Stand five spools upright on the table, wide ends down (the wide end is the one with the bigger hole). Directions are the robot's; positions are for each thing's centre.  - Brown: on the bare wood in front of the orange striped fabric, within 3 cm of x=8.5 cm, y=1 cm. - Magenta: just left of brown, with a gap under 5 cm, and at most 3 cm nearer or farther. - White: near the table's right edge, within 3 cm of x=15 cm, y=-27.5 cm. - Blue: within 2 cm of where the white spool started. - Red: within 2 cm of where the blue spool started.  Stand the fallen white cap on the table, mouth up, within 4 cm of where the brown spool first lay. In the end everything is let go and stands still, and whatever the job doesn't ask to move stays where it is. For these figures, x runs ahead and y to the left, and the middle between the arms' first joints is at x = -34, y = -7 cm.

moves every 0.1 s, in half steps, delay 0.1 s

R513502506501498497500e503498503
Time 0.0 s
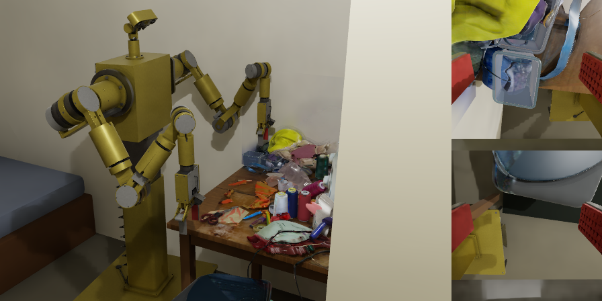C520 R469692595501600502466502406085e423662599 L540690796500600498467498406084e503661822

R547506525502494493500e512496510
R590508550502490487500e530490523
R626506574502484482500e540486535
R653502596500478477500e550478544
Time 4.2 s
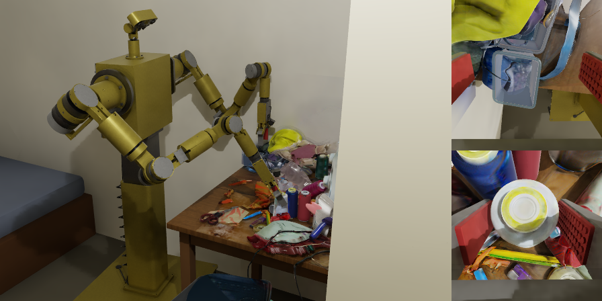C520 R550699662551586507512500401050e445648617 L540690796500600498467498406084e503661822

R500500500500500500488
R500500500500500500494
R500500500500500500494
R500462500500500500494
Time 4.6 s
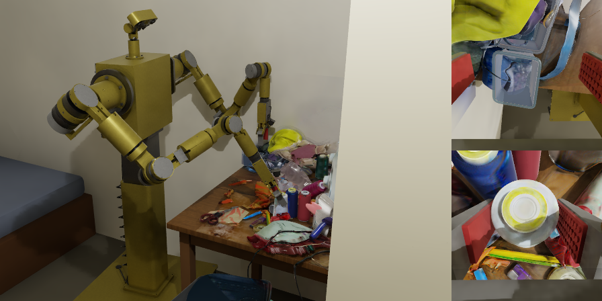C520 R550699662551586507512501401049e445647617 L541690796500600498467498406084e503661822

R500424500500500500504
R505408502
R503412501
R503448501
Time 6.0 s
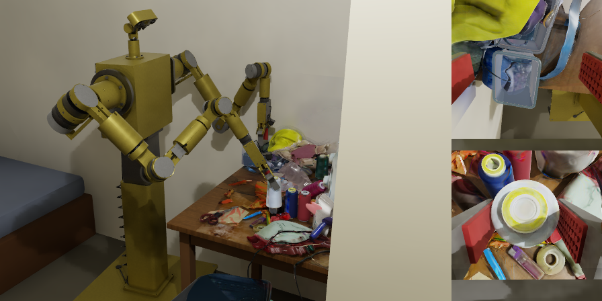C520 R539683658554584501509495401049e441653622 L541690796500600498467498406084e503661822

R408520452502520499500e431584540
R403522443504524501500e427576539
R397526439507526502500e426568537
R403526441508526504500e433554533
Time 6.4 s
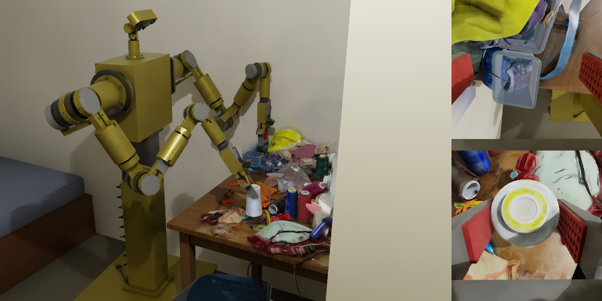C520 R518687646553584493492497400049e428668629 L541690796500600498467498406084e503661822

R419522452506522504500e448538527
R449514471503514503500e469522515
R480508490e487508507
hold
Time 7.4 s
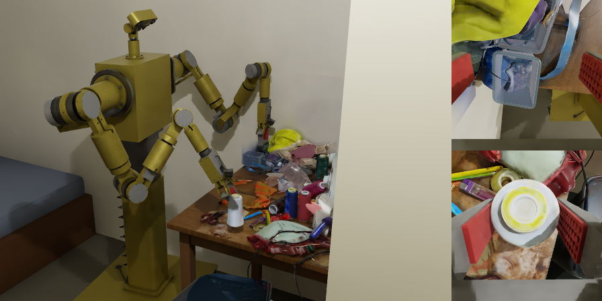C520 R507692639551585490481500402049e418675632 L541690796500600498467498406084e503661822

R499530498e489502446
R500528494
R499522498
R497514499
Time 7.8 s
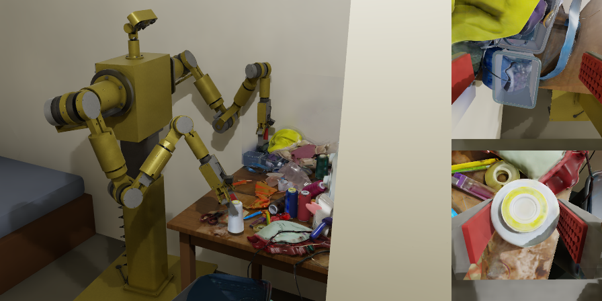C520 R507698639551586490481500402049e416677626 L541690796500600498467498406084e503661822

R500510500e496500482
R500506500500500500520e500498483
R499500498500498500520
R500500500500500500517
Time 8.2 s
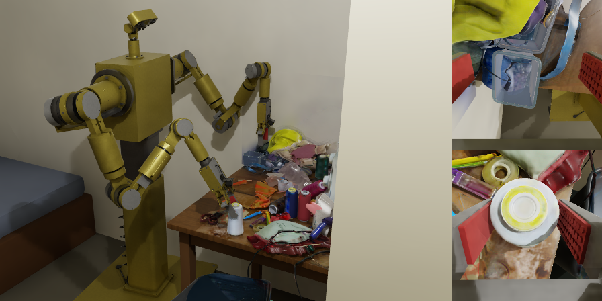C520 R507699639550586490481500402064e415677624 L541690796500600498467498406084e503661822

R500500500500500500505
hold
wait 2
R505462502
R513422506
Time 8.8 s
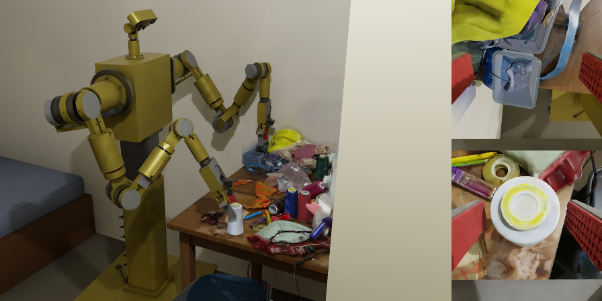C520 R507697639550586490481500402068e418675625 L541690796500600498467498406084e503661822

R539412524499500498515
R557420539499500498515
R537454525502500499512e551458501
R511486507e516484486
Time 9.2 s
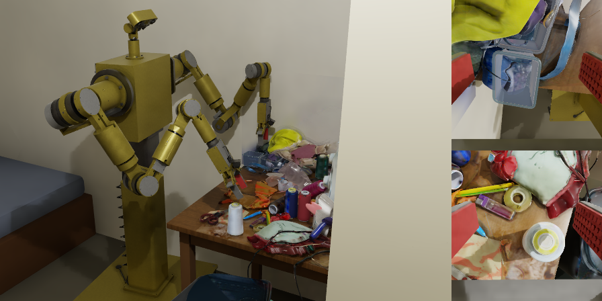C520 R515681645551586491481501402082e430667629 L541690796500600498467498406084e503661822

hold
hold
hold
R507498508498498501500e504496501
R528496526497494499500e516484498
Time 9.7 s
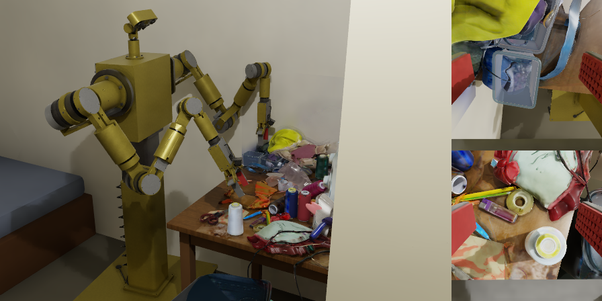C520 R515682644550586490481500402082e433664627 L541690796500600498467498406084e503661822

R554494549497490497500e530470496
R572496565497486497500e544456497
R584498574497486499500e551442499
R586502573498488501500e555430499
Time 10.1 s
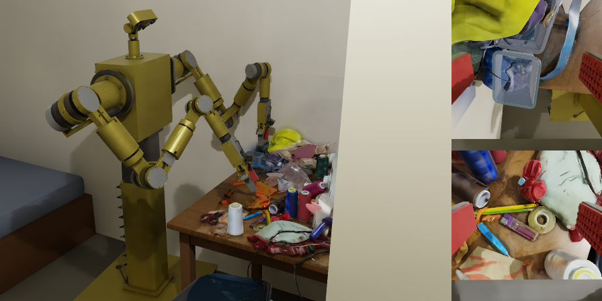C520 R530682658552585494490499400082e440656627 L541690796500600498467498406084e503661822

R584504568498490501500e555424499
R578508551e549422501
R572506536499500503500e544422503
R567504521501502502500e538426505
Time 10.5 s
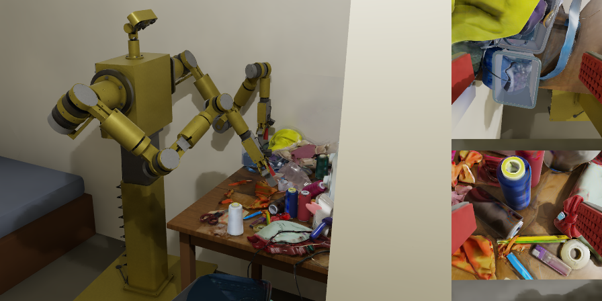C520 R547684670551586496495499400082e450641627 L541690796500600498467498406084e503661822

R556500508502504499500e527436503
R542500498502506499500e520452501
R524498496e510470505
R508496497e505488502
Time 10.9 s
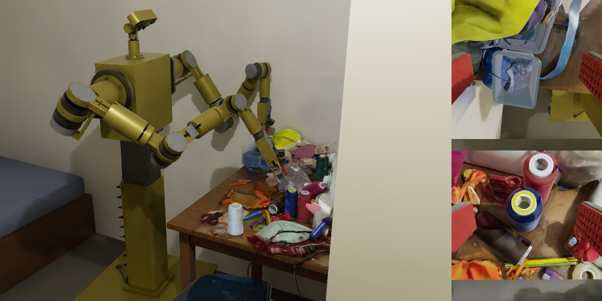C520 R556684671551586496492500400082e455631628 L541690796500600498467498406084e503661822

hold
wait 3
R504512501500502500494
R509524501500502500494
R507528502500500500488
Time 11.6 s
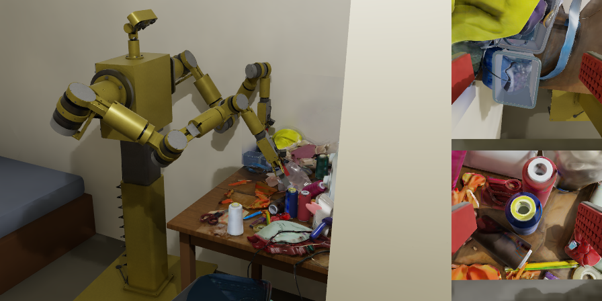C520 R557685671552585495491500400076e455631629 L541690796500600498467498406084e503661822

R506526500500500500491e494522519
R506528500500500500494e493522522
R504518505
R504516501
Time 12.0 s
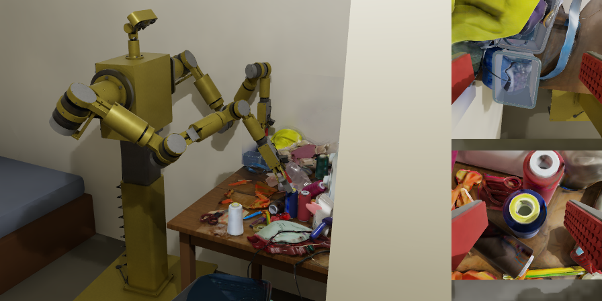C520 R558691671552585495491500400066e454634631 L541690796500600498467498406084e503661822

R506522500
R504524501
R505522502e496510518
R504518501e496510518
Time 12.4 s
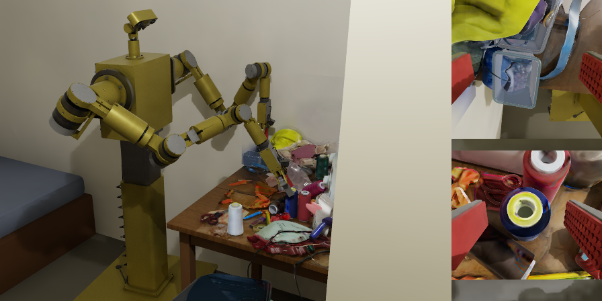C520 R560695671552585495491500400066e454635632 L541690796500600498467498406084e503661822

R503516503
R504516501
R503512501
R500508500
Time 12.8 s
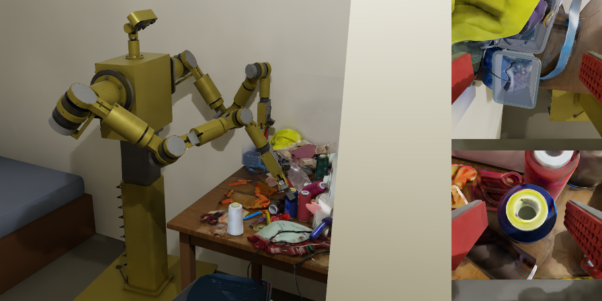C520 R561698671552585495491500400066e453636634 L541690796500600498467498406084e503661822

R503508501
R502506499499500503494
R500502500499500503494
R501498502500500500488
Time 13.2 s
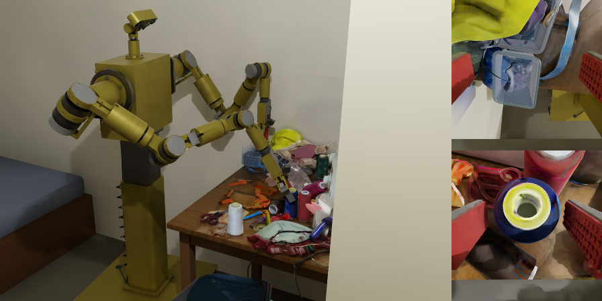C520 R561699672551586495491500400060e453636635 L541690796500600498467498406084e503661822

R500500500500500500488
R500500500500500500488
R500500500500500500488
R500500500500500500488
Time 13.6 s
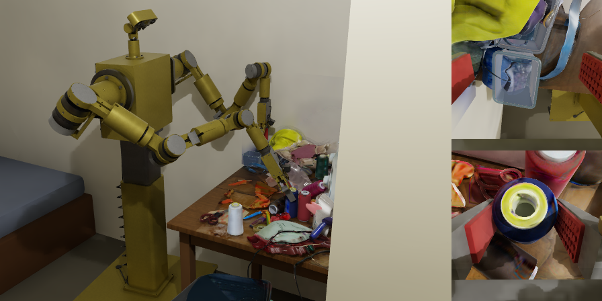C520 R561699672551586495491500400047e453636635 L541690796500600498467498406084e503661822

R500500500500500500494
R500500500500500500494
R500478500500500500494
R500456500500500500504
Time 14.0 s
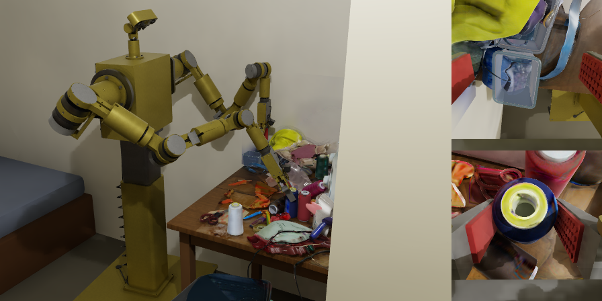C520 R560698671550586494490499400047e453635635 L541690796500600498467498406084e503661822

R503468501
R503492501
hold
hold
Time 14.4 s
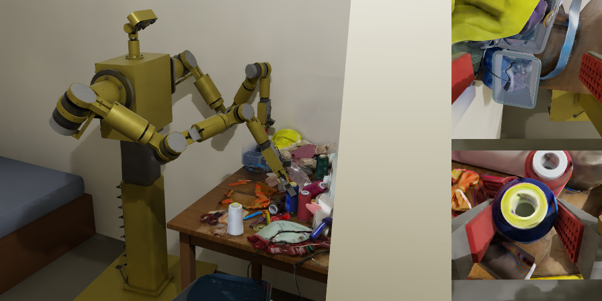C520 R561694671551586495491499400047e454634634 L541690796500600498467498406084e503661822

hold
R494500489
R488500479
R486502473
R487500475
R487500475
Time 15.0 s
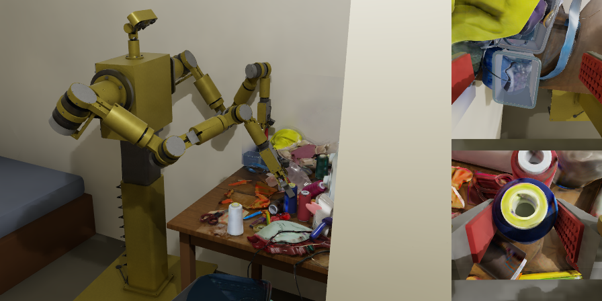C520 R558693667551586495491499400047e453636630 L541690796500600498467498406084e503661822

R487502475
R490502478
R486510486
R481516490501498497500e483532487
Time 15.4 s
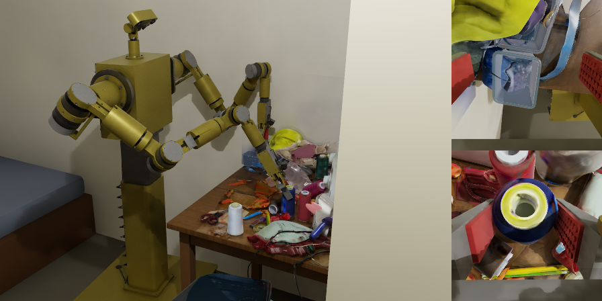C520 R556694663551586495491500400047e451640626 L541690796500600498467498406084e503661822

R478518491e480536490
R476520492
R478518493
R483514493
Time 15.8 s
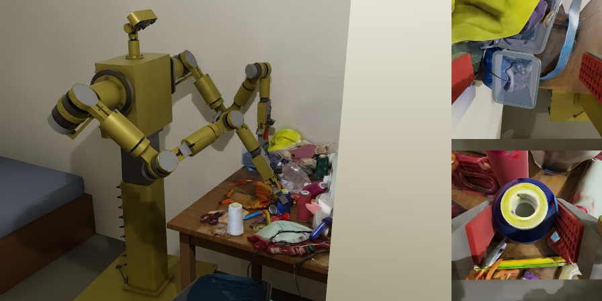C520 R551697661552585496492500400047e447645623 L541690796500600498467498406084e503661822

R492512496
R500510500
R500506500500500500519e498508511
R499502498500500500519e498506511
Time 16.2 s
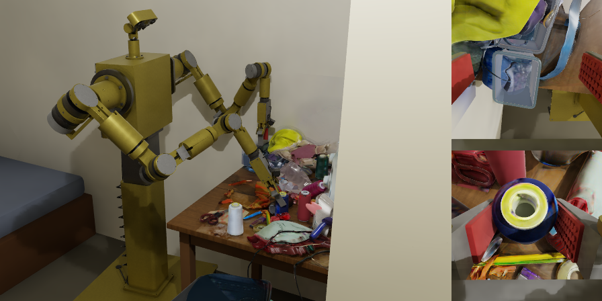C520 R550699660552585496492500400049e446647622 L541690796500600498467498406084e503661822

R499500503500502500515
hold
hold
hold
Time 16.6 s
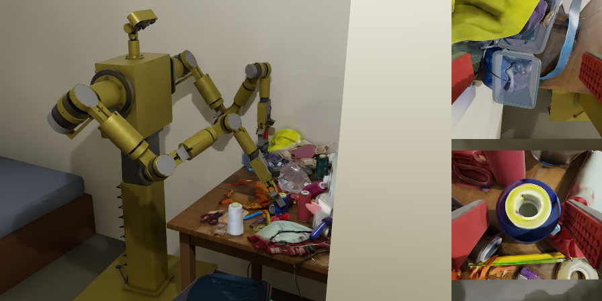C520 R550699661552585495491500400064e446647623 L541690796500600498467498406084e503661822

hold
R497470499
R493440498
R489424487500498500519
R482424474500500500519
R478428461500500500515
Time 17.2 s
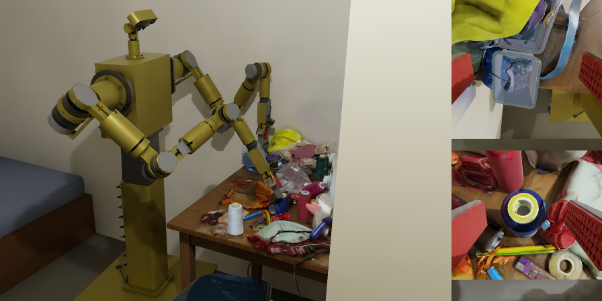C520 R547686658551586495491500400078e448644621 L541690796500600498467498406084e503661822

R474436456500500500505
R486462473
R500490494
hold
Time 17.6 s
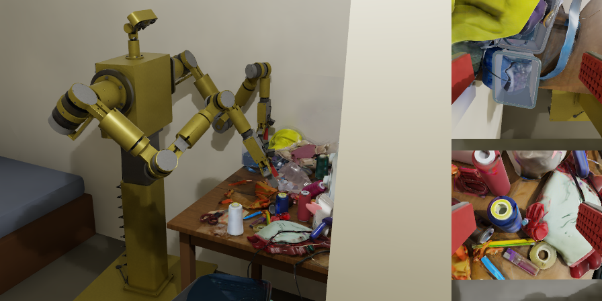C520 R544677652552585495491500400082e448642617 L541690796500600498467498406084e503661822

hold
L502500495e501500497
L506502481498496501500e504496492
L511502460496492499500e506494487
L515504441496488499500e510490481
L518504426494484502500e513486476
